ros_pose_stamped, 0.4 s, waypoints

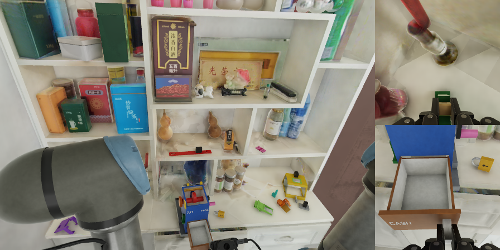R 295 -42 60, 74 9 -67, 11 -99 -1, 11. L 644 307 83, 48 -14 -87, -78 -52 -35, 16. Camera -95 108 817, 86 -9 -50, -8 -100 3
right_pose: {position: {x: 0.2948, y: -0.0416, z: 0.0603}, orientation: {x: -0.912, y: -0.049, z: -0.406, w: 0.027}}
right_gripper: {position: 0.0114}
left_pose: {position: {x: 0.6441, y: 0.3066, z: 0.0833}, orientation: {x: -0.834, y: 0.488, z: -0.249, w: 0.062}}
left_gripper: {position: 0.0163}

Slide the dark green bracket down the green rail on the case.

right_pose: {position: {x: 0.2975, y: -0.0413, z: 0.0656}, orientation: {x: -0.921, y: -0.050, z: -0.386, w: 0.025}}
right_gripper: {position: 0.0000}
left_pose: {position: {x: 0.6441, y: 0.3066, z: 0.0834}, orientation: {x: -0.835, y: 0.487, z: -0.249, w: 0.062}}
left_gripper: {position: 0.0000}
